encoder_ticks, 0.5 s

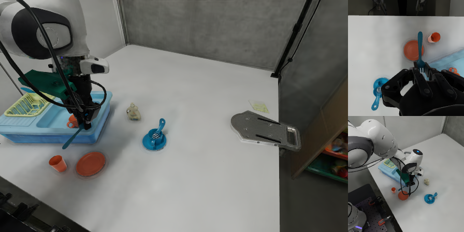R joints -1 19 5 -133 0 140 6, 462 44 177, -21 2 -98, 2 100 2, 23. Camera 218 -364 564, 68 29 -67, 39 -92 1
2035,2264,2108,533,2046,3638,2119,23

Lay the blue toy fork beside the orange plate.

1984,2479,2053,591,2001,3797,2047,0
